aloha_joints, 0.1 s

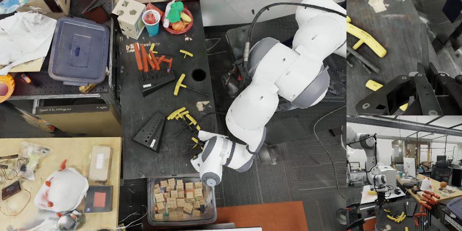R joints 27 57 4 -105 -26 125 -9, 396 173 59, -31 -53 -79, -87 50 1, 10. Camera 646 347 1272, -8 -27 -96, -96 28 0
[0.472, 1.000, 0.062, -1.829, -0.461, 2.181, -0.150, 0.11]

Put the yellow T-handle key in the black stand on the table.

[0.497, 1.096, 0.053, -1.714, -0.453, 2.097, -0.141, 0.00]
